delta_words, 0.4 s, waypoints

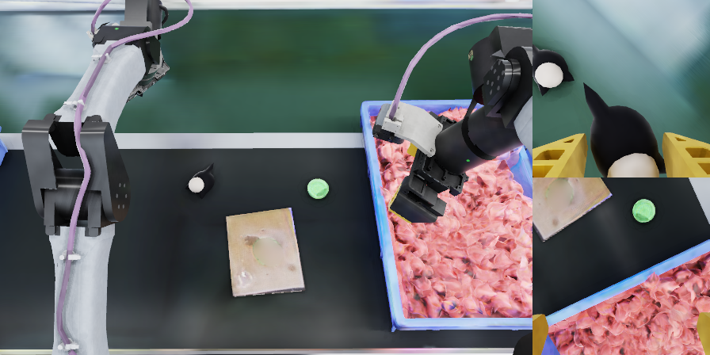R 197 506 307, -37 92 16, 42 1 91, 93. L -274 629 615, -39 78 48, 69 -9 72, 45. Camera 702, 0 86 52, 100 0 0

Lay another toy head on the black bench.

R right 0 close 1 L down 6 near 1 tipnear 1 close 2
